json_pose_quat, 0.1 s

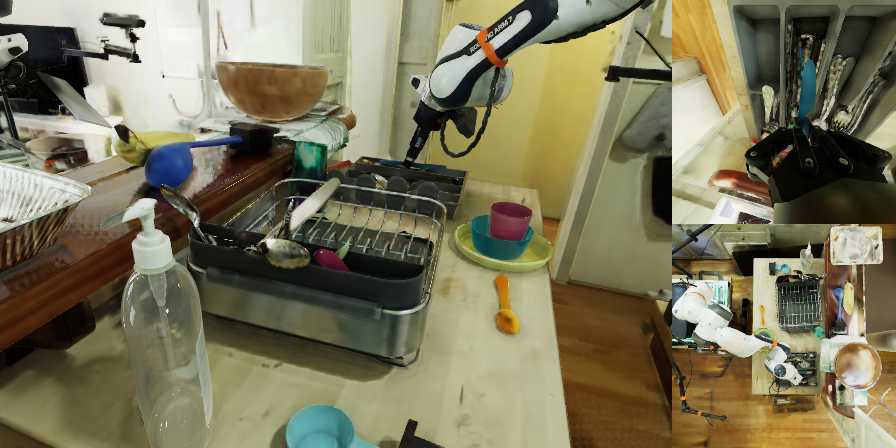R 657 -428 84, 34 -17 -93, -8 97 -21, 14. Camera 420 618 407, 34 -83 -43, -92 -40 4
{"arm": {"position": [0.657, -0.428, 0.084], "rotation": [0.166, -0.059, 0.980, -0.097], "gripper": 0.014}}

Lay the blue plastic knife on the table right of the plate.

{"arm": {"position": [0.656, -0.425, 0.094], "rotation": [0.162, -0.056, 0.981, -0.093], "gripper": 0.000}}
